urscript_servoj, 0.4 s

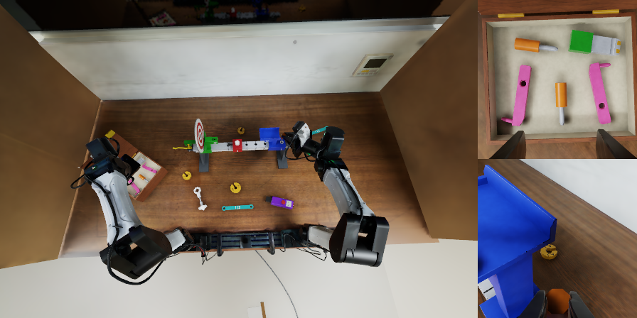R joints -8 82 47 4 -50 -28, 390 -171 216, 65 68 -33, 74 -67 8, 13. L joints 33 83 73 -56 -8 -18, 270 452 196, 25 33 -91, 80 -59 0, 40. Camera 40 22 909, 35 0 -94, -3 -100 -1
servoj([-0.1387, 1.4265, 0.8167, 0.0690, -0.8708, -0.4823]) # right
rq_move(219) # right
servoj([0.5728, 1.4460, 1.2693, -0.9777, -0.1418, -0.3150]) # left
rq_move(145) # left

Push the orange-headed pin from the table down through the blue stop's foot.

servoj([-0.1459, 1.4210, 0.8832, -0.1276, -0.8722, -0.5045]) # right
rq_move(255) # right
